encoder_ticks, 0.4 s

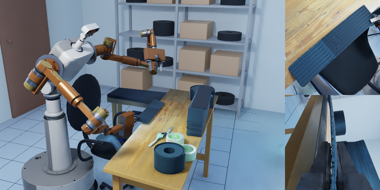R joints 3 67 -15 -93 -75 38 50, 407 58 24, 33 94 -2, 14 -3 99, 2. L joints -19 45 -67 -117 -86 112 -38, 444 338 302, 25 -44 -86, -65 -74 18, 84. Camera 1075 -1678 875, -32 88 -34, 94 34 0
2082,2812,1878,992,1197,2485,2611,2,1833,2558,1284,718,1065,3322,1620,84

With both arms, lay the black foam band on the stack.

2082,2812,1878,992,1197,2485,2611,0,2078,2537,1261,710,1307,3061,1785,84
